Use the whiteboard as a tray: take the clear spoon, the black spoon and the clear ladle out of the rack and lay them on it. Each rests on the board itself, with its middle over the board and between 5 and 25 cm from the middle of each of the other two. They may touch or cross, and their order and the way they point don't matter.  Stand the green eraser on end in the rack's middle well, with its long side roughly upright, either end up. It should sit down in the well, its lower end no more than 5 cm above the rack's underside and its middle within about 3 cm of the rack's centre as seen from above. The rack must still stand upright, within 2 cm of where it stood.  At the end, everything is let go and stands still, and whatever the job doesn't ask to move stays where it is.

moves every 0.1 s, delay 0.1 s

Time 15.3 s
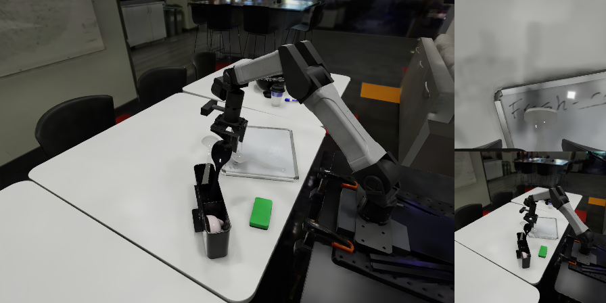C536 R512625431484599499535507593074

R497463477513518513500
R493465479514518513500
R491462480516519514500
R491459482517520515500
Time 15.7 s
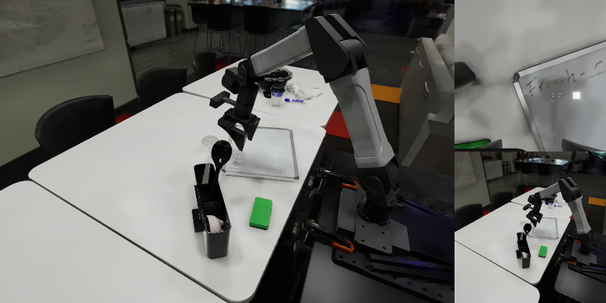C536 R517617419478597506548506588074

R493458483518520514468
R495460484517521514468
R496462482517521513481
R498464480516522513500
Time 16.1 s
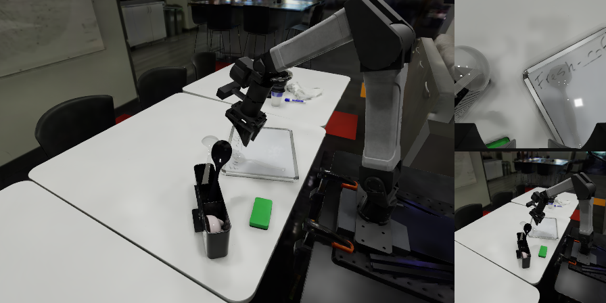C536 R518608409470593521561502580039

R497467477516524513500
R496469476515525514500
R492474475516527515500
R490478475516528516500
